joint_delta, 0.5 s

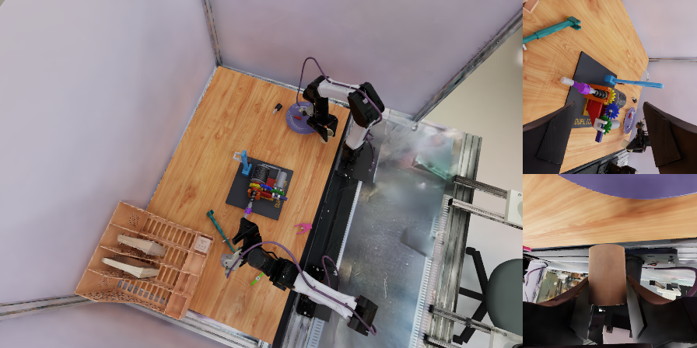R joints -29 95 57 -80 -12 -3, 128 -341 82, -30 40 -87, -53 -83 -20, 42. L joints -8 59 46 -15 13 -62, 322 191 222, 82 -34 -47, 27 -50 82, 84. Camera 214 303 1349, 10 -28 -95, -94 -34 0

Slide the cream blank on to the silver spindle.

R590485509545390335458 L500500500500500500501
